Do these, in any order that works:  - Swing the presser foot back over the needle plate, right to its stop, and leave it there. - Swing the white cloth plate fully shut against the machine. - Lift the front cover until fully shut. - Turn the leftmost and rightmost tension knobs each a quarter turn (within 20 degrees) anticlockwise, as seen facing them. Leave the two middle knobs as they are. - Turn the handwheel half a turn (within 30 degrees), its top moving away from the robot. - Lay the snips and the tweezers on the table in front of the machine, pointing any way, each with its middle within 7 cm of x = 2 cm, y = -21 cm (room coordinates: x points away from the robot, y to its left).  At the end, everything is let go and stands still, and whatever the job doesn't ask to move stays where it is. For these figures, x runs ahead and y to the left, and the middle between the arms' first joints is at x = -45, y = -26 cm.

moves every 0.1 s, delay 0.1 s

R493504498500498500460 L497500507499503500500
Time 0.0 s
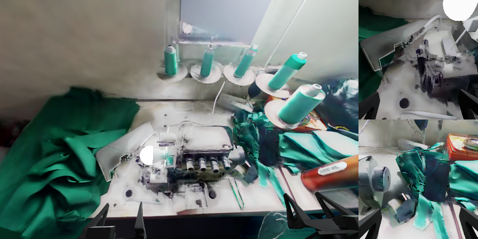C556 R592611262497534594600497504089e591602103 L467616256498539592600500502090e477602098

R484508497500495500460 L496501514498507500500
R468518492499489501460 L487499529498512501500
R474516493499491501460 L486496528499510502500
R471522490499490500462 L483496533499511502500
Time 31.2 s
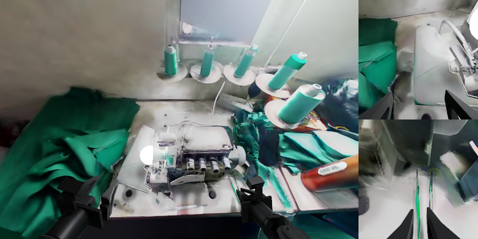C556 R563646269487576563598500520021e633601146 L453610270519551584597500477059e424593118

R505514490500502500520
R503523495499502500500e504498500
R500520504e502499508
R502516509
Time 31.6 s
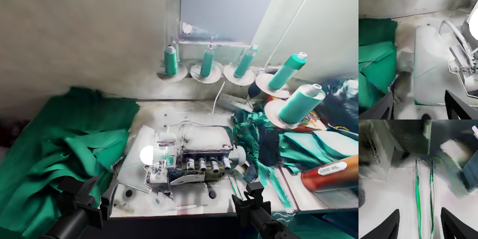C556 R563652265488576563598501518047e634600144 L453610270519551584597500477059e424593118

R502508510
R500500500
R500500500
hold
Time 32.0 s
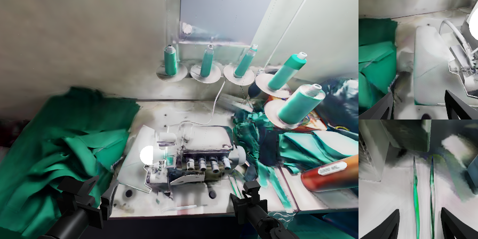C556 R563654267489576564599500517047e634600146 L453610270519551584597500477059e424593118

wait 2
R500501502499499500500
R501501506
R500501506
R500500506500499500500
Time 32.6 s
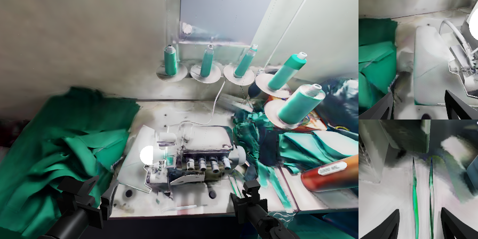C556 R564654268489576564598500517047e634600147 L453610270519551584597500477059e424593118

R500501503e506497507
Re506497506
R500500501500499500469
R502500501500500500469
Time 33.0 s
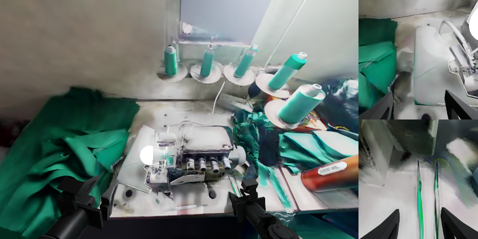C556 R562654268487577563598501519041e634600149 L453610270519551584597500477059e424593118

R502500501500500500482
R500501500500500500495
R500500500500500500495
R501500500500500500495
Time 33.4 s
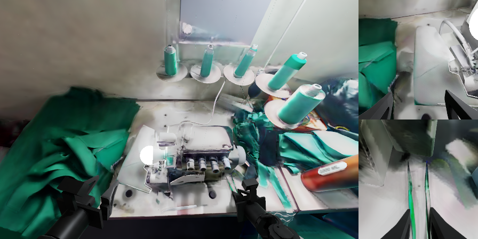C556 R562654269487577563598501519022e635600149 L453610270519551584597500477059e424593118

R501500500500500500505
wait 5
R500496499
R500492498
R499484496
R500476495
R498480495
R499488495
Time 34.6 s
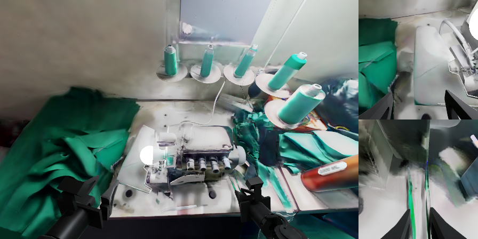C556 R563648268487576564598501519022e636599148 L453610270519551584597500477059e424593118

R498495496e506497502
R500499497e505497503
R502499500
R499498501
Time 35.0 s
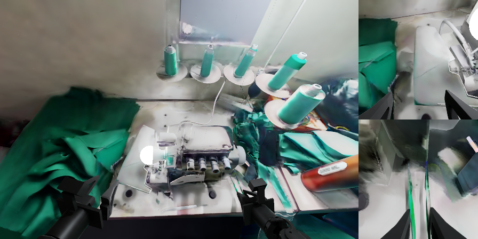C556 R563646267487577563598501519022e638598148 L453610270519551584597500477059e424593118

R499498501
R498498501
hold
R493498498500496500500
R487498494500492500500
R473498487500484500500
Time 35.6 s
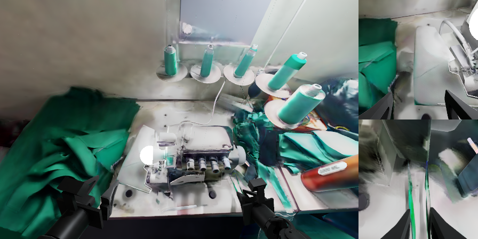C556 R562646266485577563598501521022e639598149 L453610270519551584597500477059e424593118

R466496485500478499500
R460497489500476500500e519486531
R459499497501477499500e512488539
R462502504502480499500
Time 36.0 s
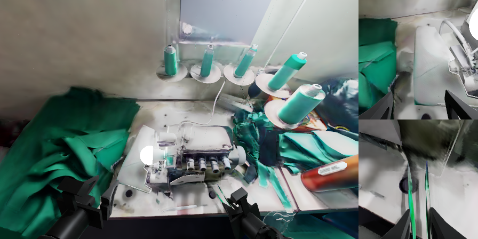C556 R546646258467577554587503550022e643594156 L453610270519551584597500477059e424593118

R466505507502483499500
R477509506501490499500
R484510504500495500500
R491512502e497499511
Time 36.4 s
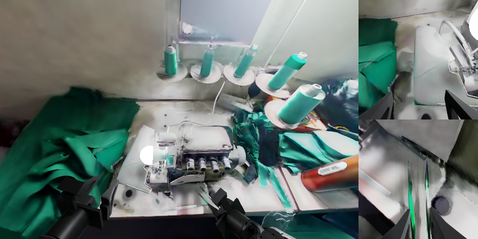C556 R534649259457577548575500566022e643592168 L453610270519551584597500477059e424593118

R493515498e499499509
R497509501
R499505503
R499501503501500500518
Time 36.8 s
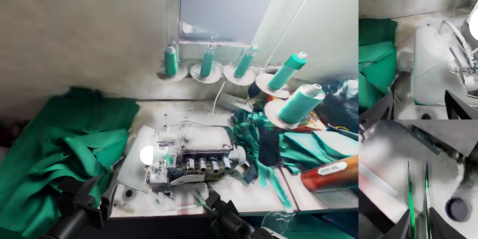C556 R532654257456577546573501568022e642593170 L453610270519551584597500477059e424593118

R499500501501500500518
R500500500500500500512
hold
hold
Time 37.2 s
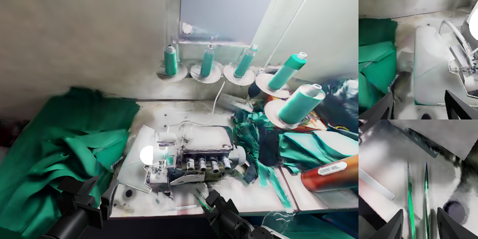C556 R532654258456577547574501568038e642593170 L453610270519551584597500477059e424593118

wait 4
R501496498
R502492497
R506481494502502501500
R508471491503503501500e517490493
R512462484509508504500e521491477
R515456485515513507500
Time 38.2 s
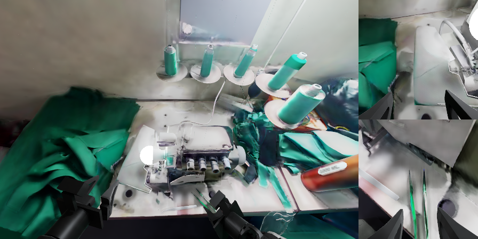C556 R533644258457574552577499564038e645591167 L453610270519551584597500477059e424593118

R508474482510510506500
R506477480510510506500
R506481487509509505500
R508467485514514507500
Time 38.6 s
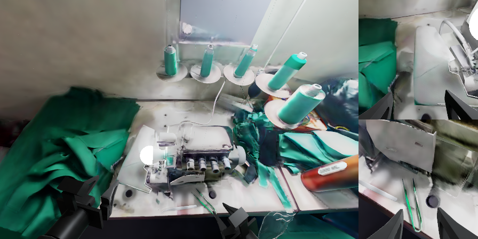C556 R537632253461559571586496551038e650590157 L453610270519551584597500477059e424593118

R507458482518517510540
R510454480520518511540e487508450
R504472482512511508527e484509456
R503481486508509506508e481510462
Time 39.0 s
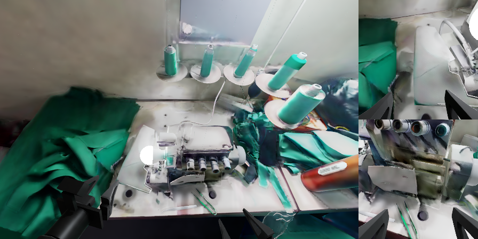C556 R541615249472535589595497531075e649591144 L453610270519551584597500477059e424593118

R500492491503505504500
R499500495
hold
hold
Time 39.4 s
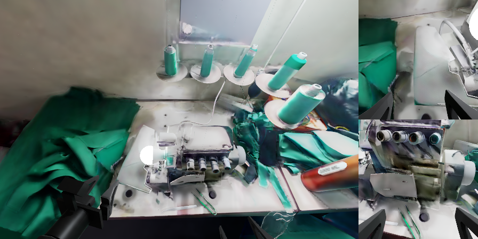C556 R541612246476530592597501525079e644594135 L453610270519551584597500477059e424593118

hold
hold
hold
hold
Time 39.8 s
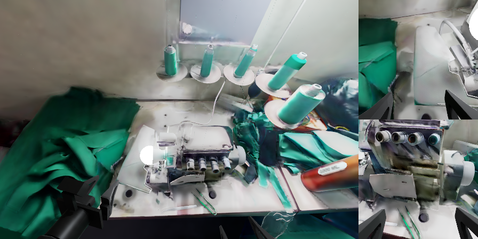C556 R541612246476530592597501525079e644594135 L453610270519551584597500477059e424593118

hold
hold
hold
hold
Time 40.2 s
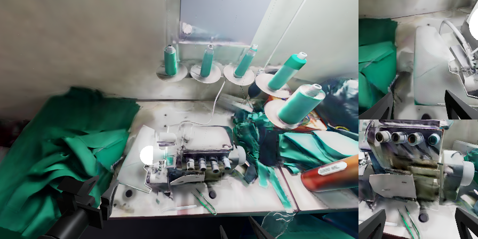C556 R541612246476530592597501525079e645594135 L453610270519551584597500477059e424593118

hold
hold
hold
hold
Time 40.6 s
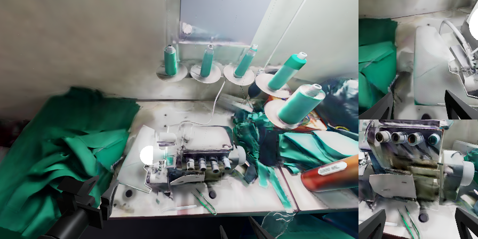C556 R541612246476530592597501525079e645594135 L453610270519551584597500477059e424593118

done
